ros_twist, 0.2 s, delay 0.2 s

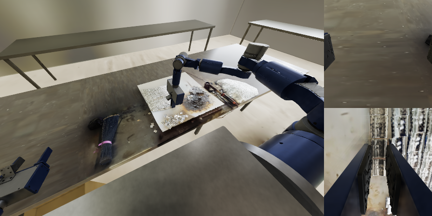R 524 -307 43, 1 0 -100, 100 -10 1, 12. L 450 398 135, 93 0 -36, -1 -100 -1, 86. Base. Head -25 50. Camera 114 -28 594, 58 -28 -76, -42 -91 0

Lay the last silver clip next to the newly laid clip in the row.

right_twist: {linear: {x: 0.000, y: 0.000, z: 0.000}, angular: {x: 0.00, y: 0.00, z: 0.00}}
right_gripper: {position: 0.027}
left_twist: {linear: {x: 0.000, y: 0.000, z: 0.000}, angular: {x: 0.00, y: 0.00, z: 0.00}}
left_gripper: {position: 0.086}
cmd_vel: {linear: {x: 0.000, y: 0.000}, angular: {z: 0.00}}
head: {pan: 0.00, tilt: 0.00}
